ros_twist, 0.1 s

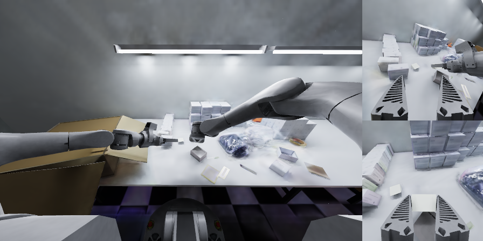R 529 -100 88, 63 -11 -77, -16 -99 0, 84. L 442 107 171, 63 -53 -56, -46 -84 29, 119. Base. Camera -118 25 654, 86 0 -50, 0 -100 0

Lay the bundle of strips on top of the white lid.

right_twist: {linear: {x: -0.055, y: 0.025, z: 0.014}, angular: {x: 0.05, y: -0.02, z: 0.05}}
right_gripper: {position: 0.078}
left_twist: {linear: {x: 0.000, y: 0.000, z: 0.000}, angular: {x: 0.00, y: 0.00, z: 0.00}}
left_gripper: {position: 0.120}
cmd_vel: {linear: {x: 0.000, y: 0.000}, angular: {z: 0.00}}
